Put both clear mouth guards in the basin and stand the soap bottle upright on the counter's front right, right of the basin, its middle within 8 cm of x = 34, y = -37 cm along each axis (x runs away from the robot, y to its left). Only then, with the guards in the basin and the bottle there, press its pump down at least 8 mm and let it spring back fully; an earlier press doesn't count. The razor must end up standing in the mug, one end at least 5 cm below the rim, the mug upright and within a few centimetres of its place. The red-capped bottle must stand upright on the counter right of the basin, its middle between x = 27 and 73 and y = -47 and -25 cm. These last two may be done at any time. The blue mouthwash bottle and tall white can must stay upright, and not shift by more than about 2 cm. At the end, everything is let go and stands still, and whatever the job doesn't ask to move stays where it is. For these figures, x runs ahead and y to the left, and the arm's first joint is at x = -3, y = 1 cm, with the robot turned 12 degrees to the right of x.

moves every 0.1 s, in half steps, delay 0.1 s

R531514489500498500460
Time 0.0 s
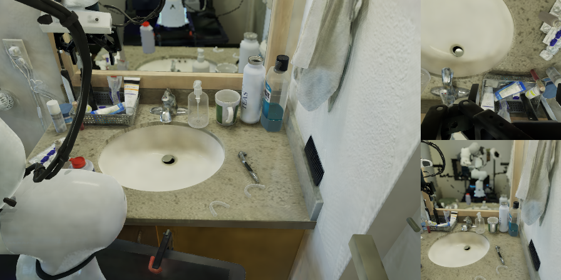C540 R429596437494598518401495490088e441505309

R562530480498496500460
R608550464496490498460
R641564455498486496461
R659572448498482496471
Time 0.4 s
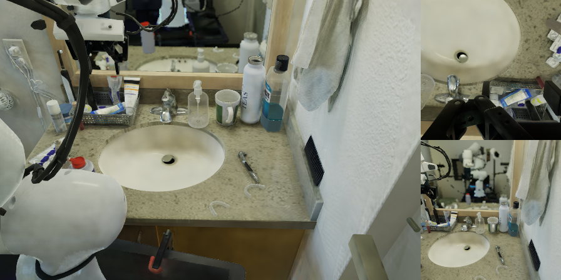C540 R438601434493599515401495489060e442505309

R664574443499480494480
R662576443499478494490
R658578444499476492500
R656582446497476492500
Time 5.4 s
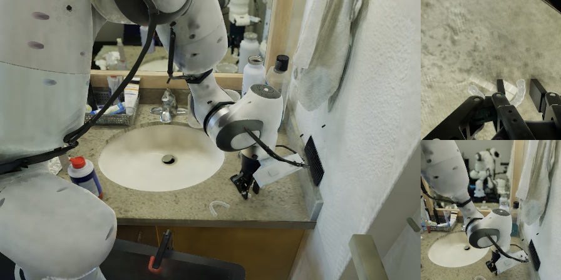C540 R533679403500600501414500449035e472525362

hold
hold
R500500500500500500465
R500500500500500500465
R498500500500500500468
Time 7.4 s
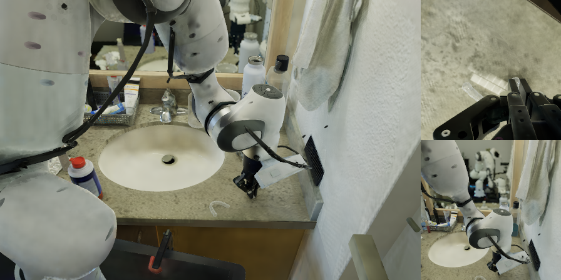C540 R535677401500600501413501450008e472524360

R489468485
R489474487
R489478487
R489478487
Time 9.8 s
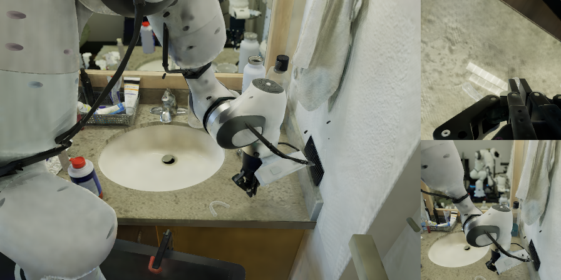C540 R533672398500600501414500449008e470520356

hold
hold
hold
R468492521
R436486544
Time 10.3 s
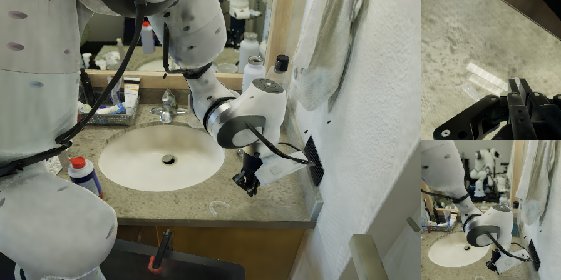C540 R533673399500600501414500449008e469521357

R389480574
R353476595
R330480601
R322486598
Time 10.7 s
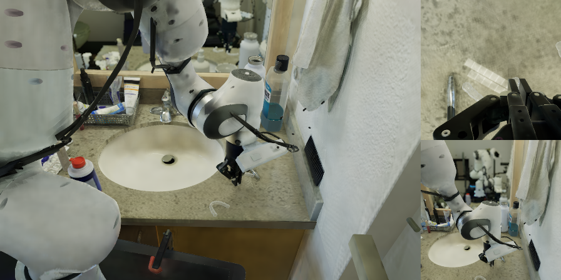C540 R517672413500600500414500449008e462520360

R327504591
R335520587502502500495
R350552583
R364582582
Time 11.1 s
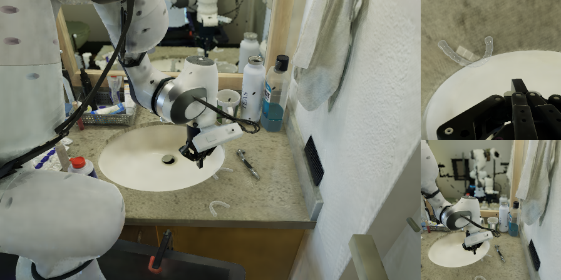C540 R493673426499600500414499449000e454520363

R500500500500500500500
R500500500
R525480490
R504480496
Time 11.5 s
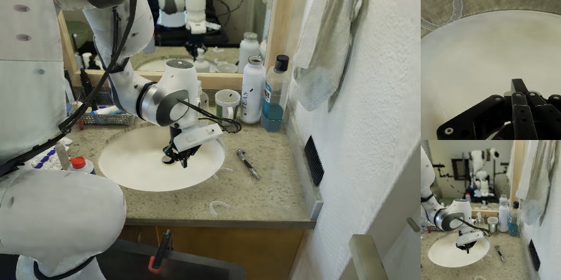C540 R484678431500600499414499450000e451523368

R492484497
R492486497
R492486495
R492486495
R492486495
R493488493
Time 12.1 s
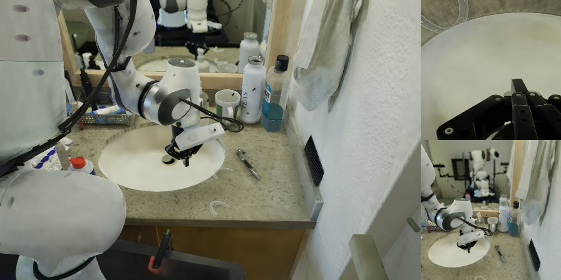C540 R485677432499600500414500450000e452523367

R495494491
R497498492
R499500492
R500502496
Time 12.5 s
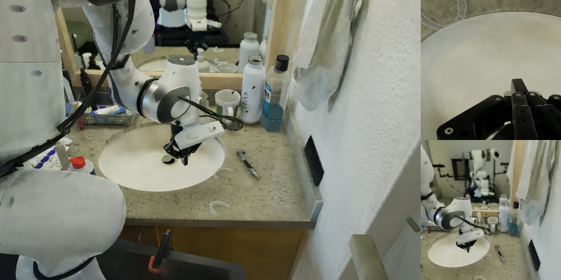C540 R484675431499600500414499449000e452522366

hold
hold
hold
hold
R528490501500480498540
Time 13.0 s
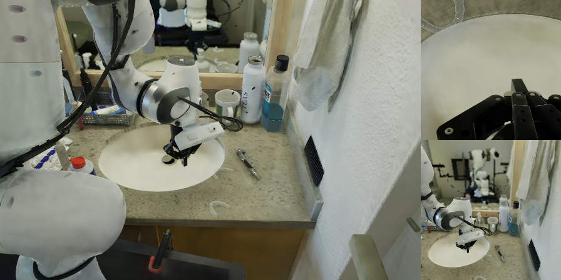C540 R484676430499600500414499449000e452522365

R553480497500460498540
R579468495500436498538
R595460495500422500529
R603458495500412502519
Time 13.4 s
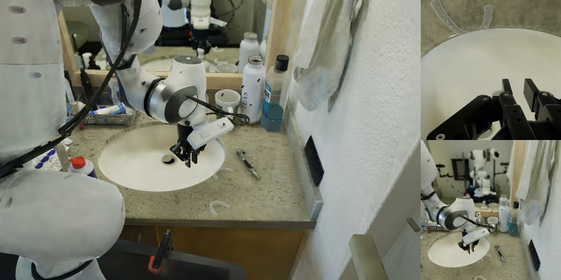C540 R493673429500600500431500427031e456521363

R605460496500406502510
R607466496500422500500
R609474498500440500500
R586494502498464500500
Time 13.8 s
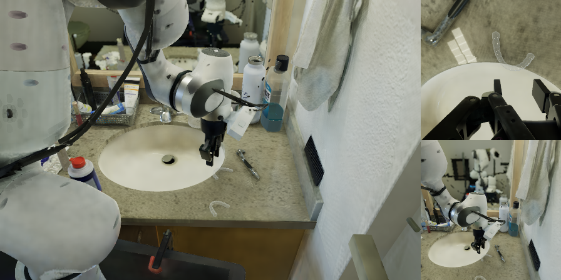C540 R508667426500600501463501407041e462519359

R564512506498480502500
R533520511498492502500
R515524515
R505522516
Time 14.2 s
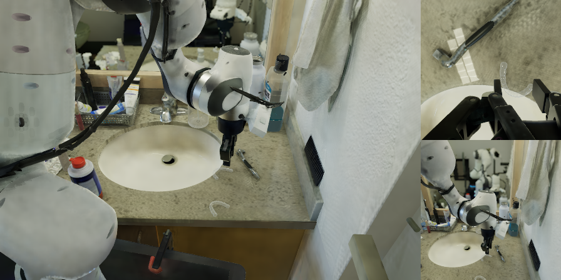C540 R518665425501600501473501404041e466520357

R503518516
R505516516
R505514512
R503510508
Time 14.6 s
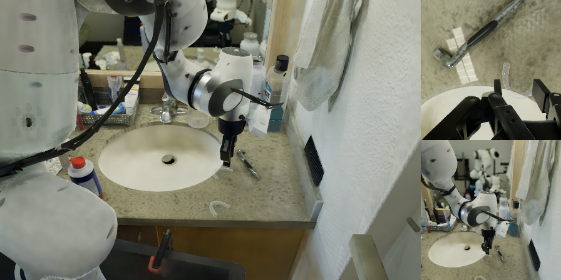C540 R518667426500600500474500403041e467521359

R501506506
hold
hold
R496496500
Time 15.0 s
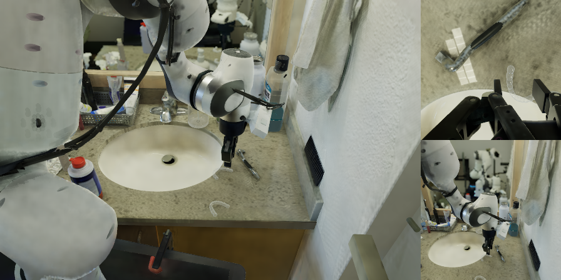C540 R519668427500600500474500403041e467522360

R496496498
R496498498
R496498498
R496498498
R496498498
R496498498
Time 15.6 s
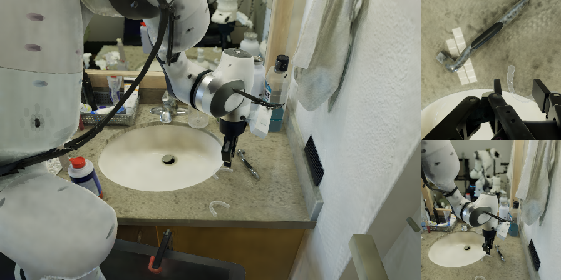C540 R519668427500600500474500404041e467522360

R496498498
R496498498
R498498498
R498498496
R498498496
R498498496
R500496498
R500496498
R500496498
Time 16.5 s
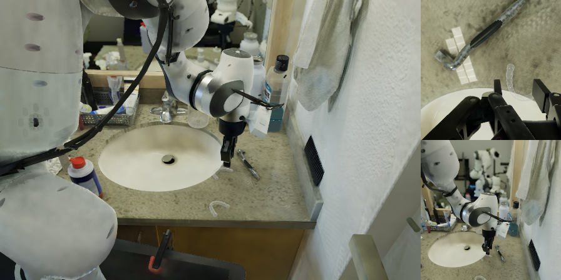C540 R518668427500600500474500404041e467522360

hold
hold
hold
hold
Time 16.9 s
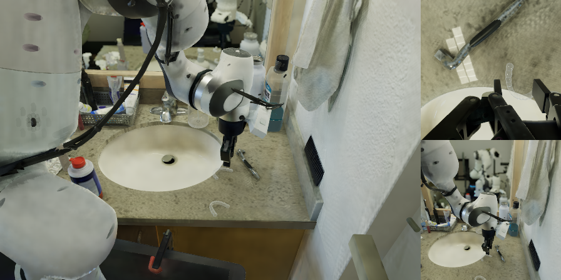C540 R518668427500600500474500404041e467522360

hold
R504506502
R506512505
R506512505
R505518507
R507524509
R507524509
R509528511500502498500
R511532513
R513528515
R512530517502504498500
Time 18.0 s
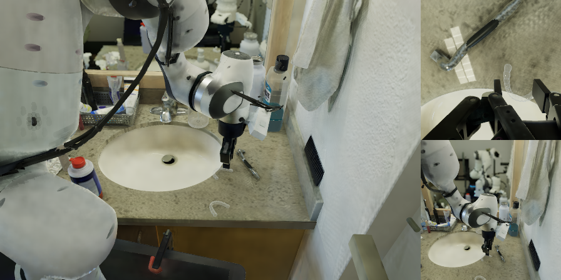C540 R518670426499600499474499404041e467522361

R514532521
R514528521
R514530521
R514532521
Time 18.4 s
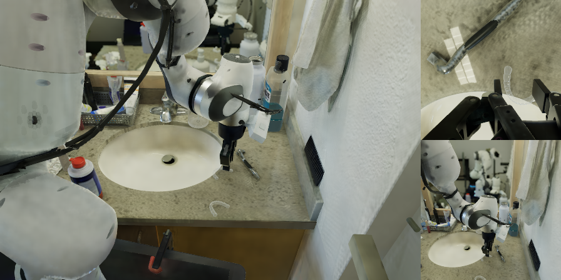C540 R518672426499600499473499404041e468524362

R514534521
R512536521
R512538521
R512536521
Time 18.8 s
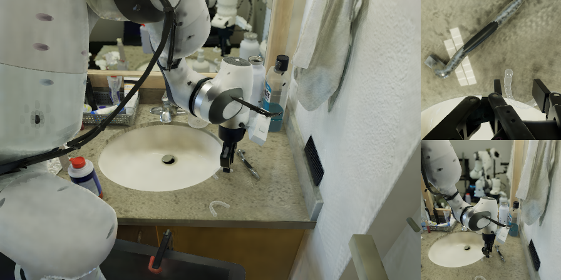C540 R518674426499600499472499404041e469525363

R510536523
R510536523
R510534523
R510536523
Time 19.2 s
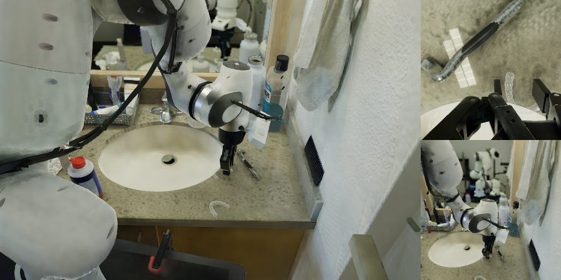C540 R518676426500600499472499404041e469526365

R510536521
R510536521
R512530521
R512526521
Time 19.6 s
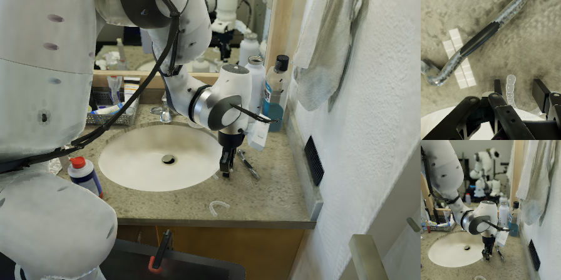C540 R518679426500600499472499404041e470527366

R500500500500500500500
hold
hold
hold
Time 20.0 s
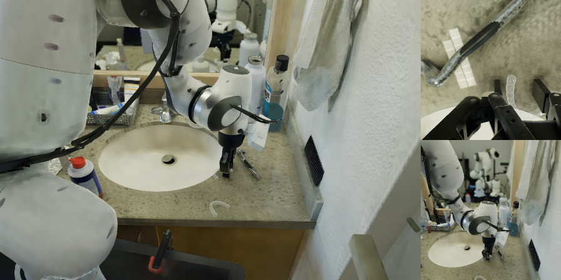C540 R518679426500600499472499404041e470528366

R500500500500500500460
R500500500500500500460
R500500500500500500462
R500502498500500500472
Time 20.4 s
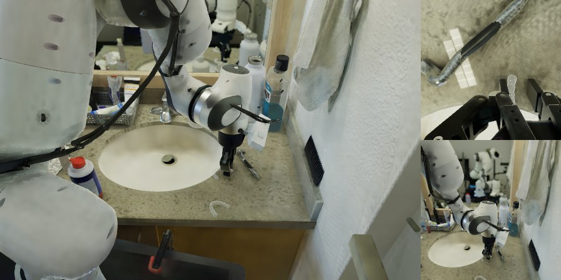C540 R518678426500600499472499404018e470527366

R498502498500500500482
R500502498500500500492
R500502498500500500493
R500502498500500500493
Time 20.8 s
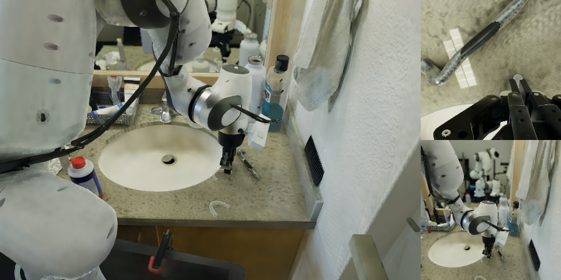C540 R518678426500600499472499404007e470527366

R500502498500500500493
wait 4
R500486500
R500468500
R500456502
R500446502
R500454502
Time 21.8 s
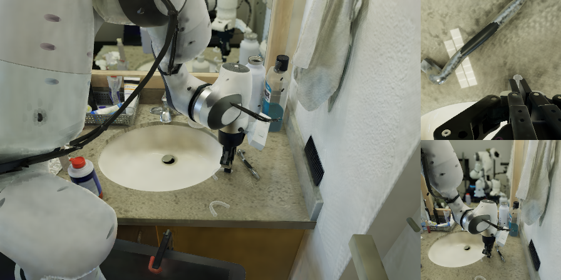C540 R518676426500600500472500404007e469526364

R500466500
R500480498
R500488496
R502492498
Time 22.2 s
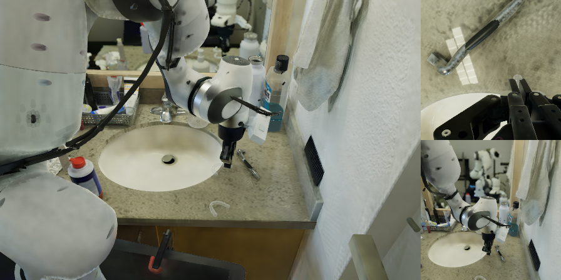C540 R518672426500600500473500404007e468524362

R502492498
R504492502
R502494502
R502496504
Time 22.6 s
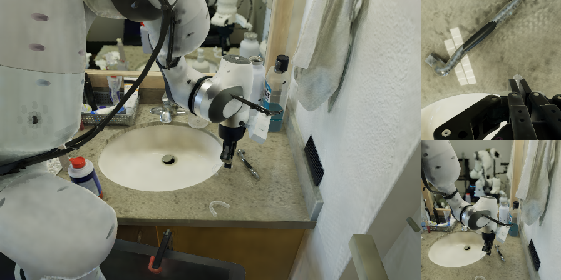C540 R518671425500600499472499404007e468523361

R500500504
R500502504
R500502504
R500502504
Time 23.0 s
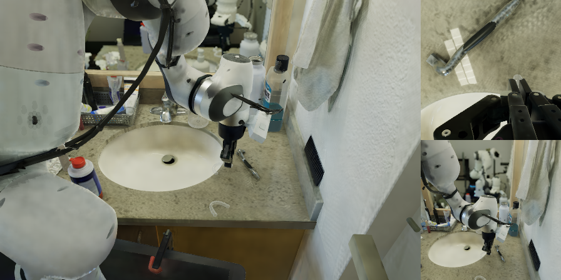C540 R518671425500600499472499404007e468523361

hold
R502502502
R502502502
R504502502
R502502502
hold
hold
hold
R502504500
R502504500
R502504500
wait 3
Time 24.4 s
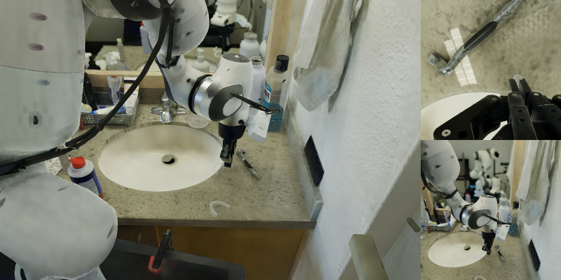C540 R518671426500600499472499404007e468523362

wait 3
R487472507
R477444514
R435466534
R395492551
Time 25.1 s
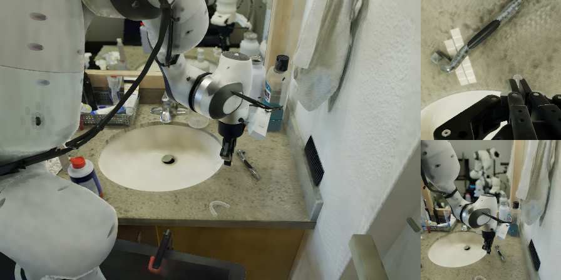C540 R517669427500600499472499404007e467523362

R372542557
R364582556
R379614553
R393634552
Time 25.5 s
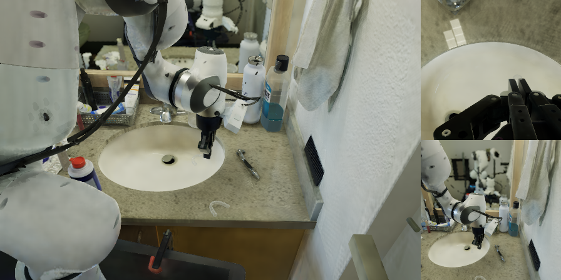C540 R499673436499600498473498404007e462525366

R409644554
R416650557
R435638552506502499493
R449624548506502499493
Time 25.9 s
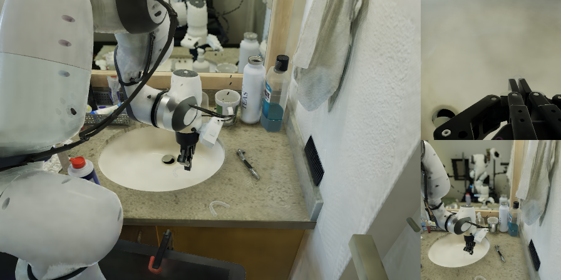C540 R484693441499600497474497404007e460536378

R468596537506504499493
R483572531506504499493
R492542523506504499493
R496520520506504501493
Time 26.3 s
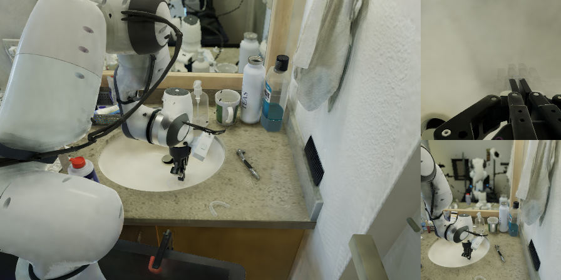C540 R479708444500600497474497404007e459548387

R496506518506504501525
R495498516506502501525
R495498512506502501524
R493498509506502501515
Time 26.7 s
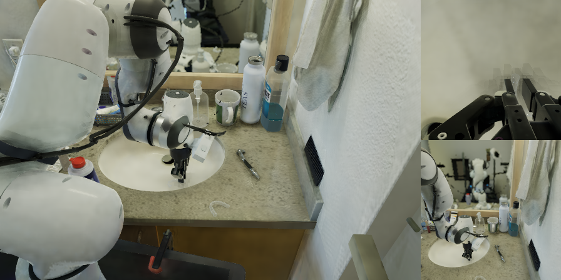C540 R480710446500600497473498404022e459550388

R493500505504502500505
R494500503
hold
hold
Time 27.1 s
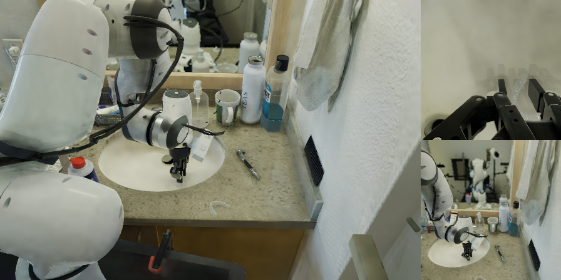C540 R479710447501600499473499404032e459550388

hold
R500500496
R500498496
R500498496
